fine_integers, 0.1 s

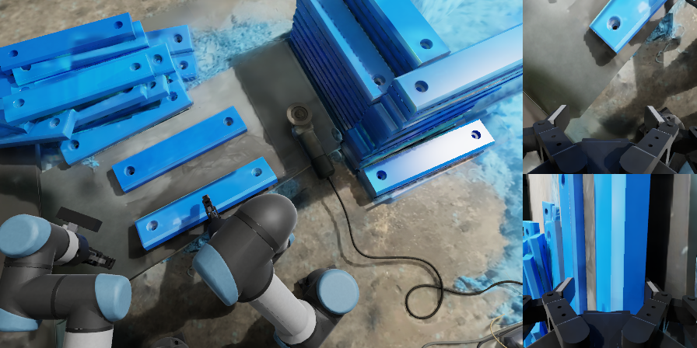R 398 -26 61, 84 3 -53, -53 -5 -84, 75. L 318 279 306, -2 1 -100, -67 -74 1, 85. Camera 66 -71 1209, 30 -13 -94, -39 -92 0
39831,-2555,6057,-16658,15564,-8904,7474,31841,27857,30589,-29323,11211,380,8491

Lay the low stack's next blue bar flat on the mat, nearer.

38062,-2639,5881,-17447,16180,-8338,7813,31838,27858,30583,-29322,11211,382,8491
